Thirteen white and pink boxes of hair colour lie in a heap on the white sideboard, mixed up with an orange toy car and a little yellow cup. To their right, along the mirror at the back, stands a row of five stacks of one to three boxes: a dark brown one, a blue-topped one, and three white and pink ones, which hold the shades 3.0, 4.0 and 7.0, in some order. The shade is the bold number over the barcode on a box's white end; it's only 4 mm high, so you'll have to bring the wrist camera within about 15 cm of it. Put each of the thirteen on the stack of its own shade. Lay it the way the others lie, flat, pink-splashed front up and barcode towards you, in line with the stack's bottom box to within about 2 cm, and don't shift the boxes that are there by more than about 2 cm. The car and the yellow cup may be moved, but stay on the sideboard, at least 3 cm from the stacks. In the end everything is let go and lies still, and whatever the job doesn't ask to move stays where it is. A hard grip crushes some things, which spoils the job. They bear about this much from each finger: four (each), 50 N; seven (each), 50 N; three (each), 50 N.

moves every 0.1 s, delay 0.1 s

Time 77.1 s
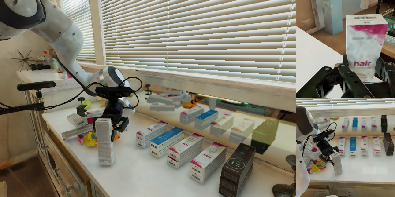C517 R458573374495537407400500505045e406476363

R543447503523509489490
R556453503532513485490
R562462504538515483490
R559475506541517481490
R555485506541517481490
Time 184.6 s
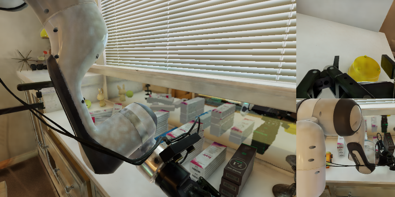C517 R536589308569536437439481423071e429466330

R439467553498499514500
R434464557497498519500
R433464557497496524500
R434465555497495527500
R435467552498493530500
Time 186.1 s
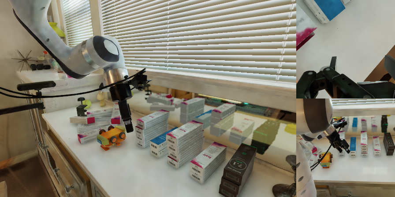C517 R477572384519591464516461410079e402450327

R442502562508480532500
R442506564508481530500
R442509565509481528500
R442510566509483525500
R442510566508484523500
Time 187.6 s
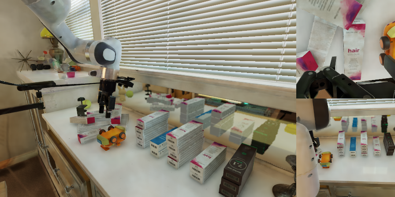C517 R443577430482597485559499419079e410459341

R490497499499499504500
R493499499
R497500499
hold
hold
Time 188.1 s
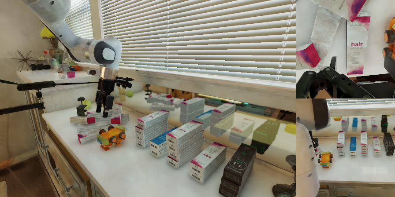C517 R440577430478596484560501420079e410459342

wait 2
R501503499500500500495
R500506498500500500495
R499516497
R498524496
R496534494500500498500
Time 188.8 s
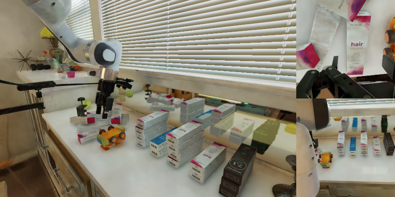C517 R440579429477596484560500420074e410460342

R495540493
R495539493501500497500e510507502
R496535493501500497500e510506501
R498527494501500496500
R500521495501501496500
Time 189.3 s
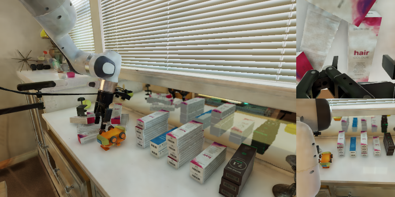C517 R437592428476596483560501420074e413463345

R500515496501501496500
R500512497501501496500
R501508498501501496500
R502505498501501496500e507499493
R502503498502501496500e507499492
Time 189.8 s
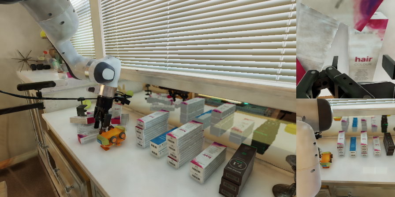C517 R436596427476596482560500420074e415465345

R502503499502501496500
R503503498502501497500
R502503498501501497500
R501502498
hold
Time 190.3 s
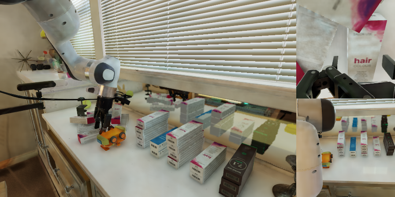C517 R437596427478596484560500420074e416465344

R500500499500500499460
R500499499500500499460
R501499499500500499460
R501498499500500500460
R501498499500500500460
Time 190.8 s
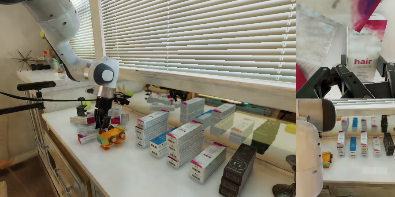C517 R437597427479596484560500420045e417465344

R501498499500500500460
R500498499500500500460
R500498500500500500460
hold
hold
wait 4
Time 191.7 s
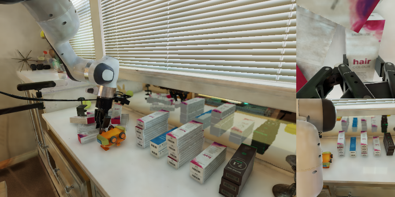C517 R437597427479597484559500420045e417465343

hold
Re506501497
R499497499e505500495
R499494499
R501486498
R501478498
R501464497
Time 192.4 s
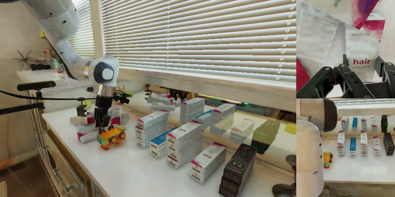C517 R437594427479597485560501420045e416463341

R501451496499502500490
R501447495499505500490
R501448495500509501490
R500459496500509501490
R499471496500508502490
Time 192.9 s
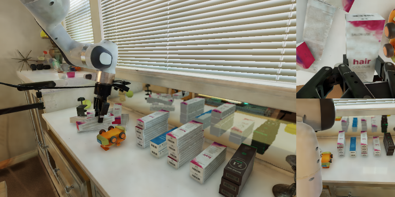C517 R438577426480597486555499417045e411458337

R497485497499506502490
R496494498499504502490
R496499499499503503490
R496499499499502503490
R496499500500502503490
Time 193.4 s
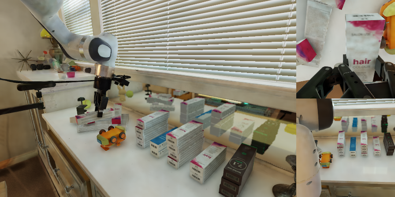C517 R439574425480597486552499415045e409455334

R497499501
R498499501
hold
hold
hold
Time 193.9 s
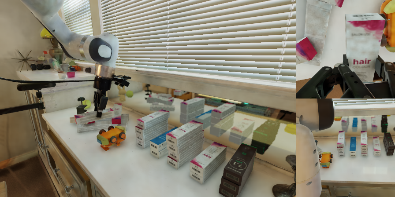C517 R438574424477597487551500414045e409455334

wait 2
R502497495500502500490
R504493489500504500490
R509484472500511500490
R513475456500517499490
R517466438499524498490
R519461426499527497490
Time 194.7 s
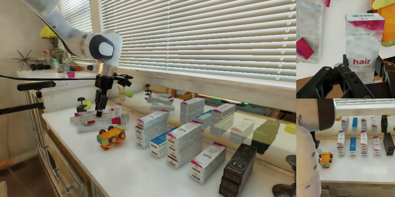C517 R441569417473596490538502407045e405452328

R519458420499529497490
R518457418499530497490
R517458419499531497490
R516459420500531497490
R516460422500531497490
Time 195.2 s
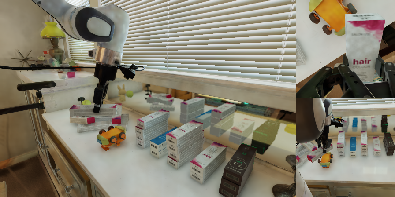C517 R449555392470596498505500400045e390445316

R515461423500531497490
R515461424500531497490
R515461425500531498490
R516461426500531498490
R516461427500531498490
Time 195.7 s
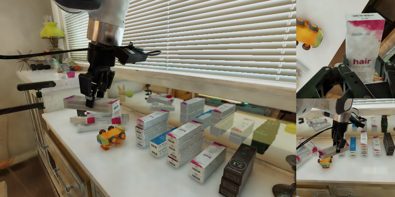C517 R457540364473596508466499406045e372444306

R517462428500531498490
R518462428500531498490
R519463427499531499490
R520462426498531499490e485503491
R522461426498530499490e492502492
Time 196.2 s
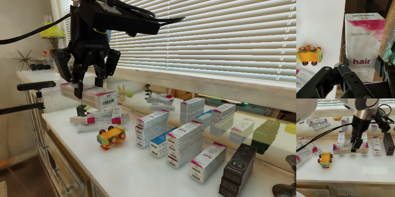C517 R464525335479596521429500429045e361445303

R523460427498530499490
R522464434497527500490
R520468441497524500490
R516477455497517501490
R513484467497512501490
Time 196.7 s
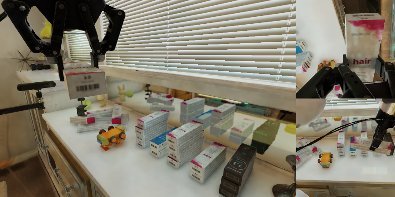C517 R470512313488595527410502456045e359446301

R510492478496507501490
R508497486496504501490
R507500489496502501490
R506500490497502501490
R506500490497501501490
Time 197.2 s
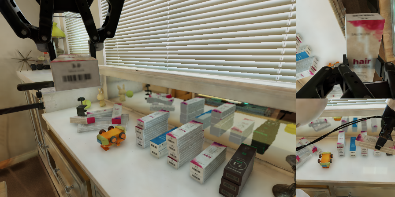C517 R471510310489596528408501461045e360446302

R506500490497501501490
R506500492
R504500495
R502500497
hold
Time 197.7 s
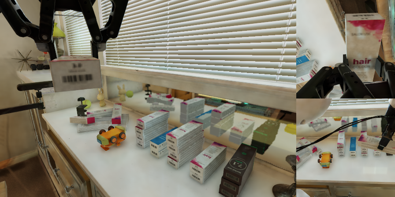C517 R473510307489596525408499462045e361445301

hold
R499499502
R499500502
R499500502
hold
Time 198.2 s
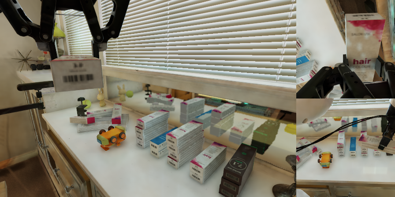C517 R473510307489596525408499462045e362445301

hold
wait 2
R500503506500501500490
R502506513500502500490
R505516531499505500490
R509525547499509499490
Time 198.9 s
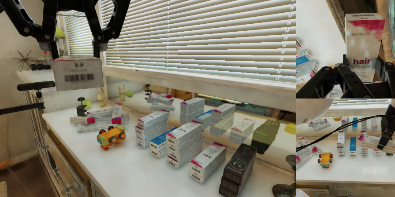C517 R473510309488596525407498463045e362445301

R514535565498514499490
R516540575499518498490
R516543578499523498490
R516544578500526498490
R516543575500529499490
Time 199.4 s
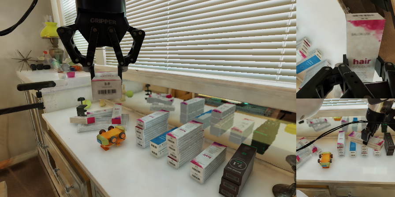C517 R477520333493597522402498481045e363445304

R517543574500531499490
R518542573501533499490
R519542574502534498490
R519543574502534498490
R518543574503533499490
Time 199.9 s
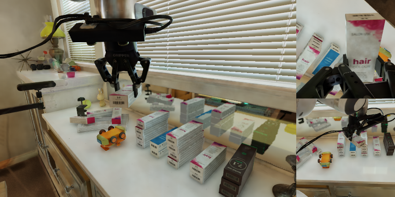C517 R483536364505598520403500524045e371444310

R518543573504532499490
R520543572504530499490
R523541569503527499490
R525539569504524499490
R528539568504521500490
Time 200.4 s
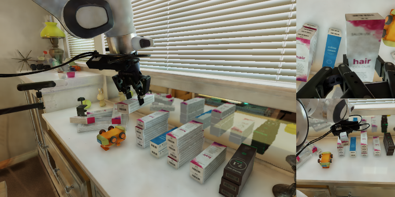C517 R486550391516597518418502557045e387445315

R531541568505518501490
R533539559505513501490
R533538552505508502490e572528516
R529532539505504502490
R526526529504502501490
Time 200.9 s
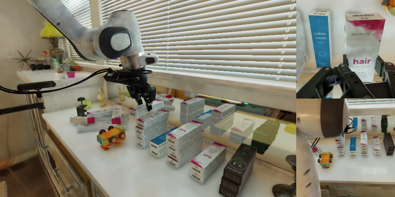C517 R495563410518597518428501569045e409451319

R520517519
R515511513
R510505509
R507502506
R505501504
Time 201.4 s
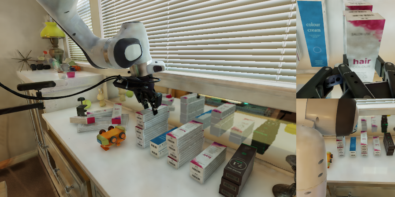C517 R499567415518597519428499570045e418455321

R505501503
R504502502
R504502502
R502502502500500500516
R501501501500500500516
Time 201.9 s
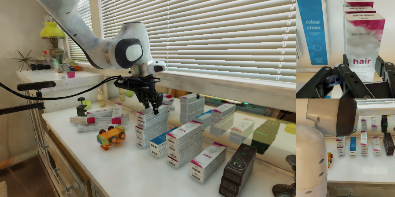C517 R500567415518596520428499570045e418455322

R501500501500500500516
R500500500500500500511
hold
hold
hold
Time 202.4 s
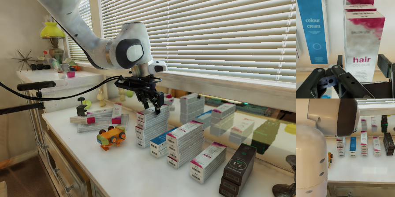C517 R500568416519596520428499570061e418455322

hold
R499495499
R499489499
R498474499
R496460500
R483456507501508504500
R471457515502516507500
R461470521503528511500
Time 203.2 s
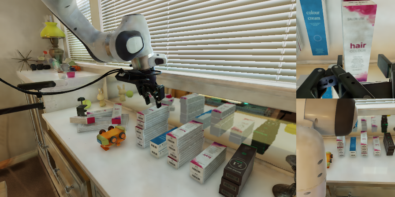C517 R500558419520596521433497574061e416454322

R456483526504535514500
R456495526505540516500
R460501524505543517500
R466504520505544518512
R470506520505545518512
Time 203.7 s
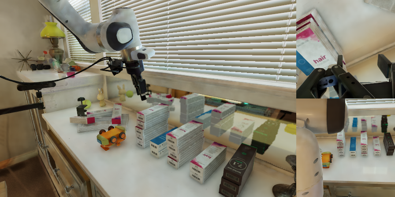C517 R486555430514597520478484596063e412453325

R472508520504545518510
R472509521503545518500
R471510522502545518500
R471509522502545518500
R471509523502545519500
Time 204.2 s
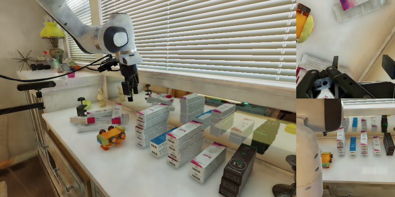C517 R477558438508598519537479591073e412455330

R471509523501545519500
R471509523500545519500
R470510524499546518500e499509520
R467511527499545518500e498509522
R464511529498545518500
